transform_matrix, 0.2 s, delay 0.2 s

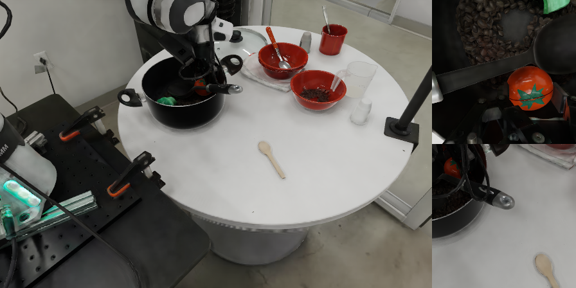R 546 87 50, -2 1 -100, 17 98 0, 56. Camera 61 -480 617, 45 49 -75, 70 -71 -4
matrix: -0.984 0.174 -0.023 0.546 0.174 0.985 0.005 0.087 0.023 0.001 -1.000 0.050; gripper: 0.056

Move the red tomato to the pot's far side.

matrix: -0.985 0.175 0.003 0.550 0.175 0.985 -0.002 0.093 -0.003 -0.001 -1.000 0.040; gripper: 0.016
